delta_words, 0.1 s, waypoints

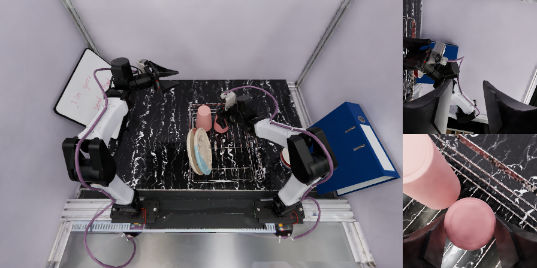R 93 743 534, -56 52 65, 76 1 65, 61. L -109 500 548, 85 12 52, 2 -98 19, 42. Camera 854, -1 86 51, 100 1 0

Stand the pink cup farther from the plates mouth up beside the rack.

R right 14 up 57 tipright 1 close 6 L right 0 tipaway 1 close 1
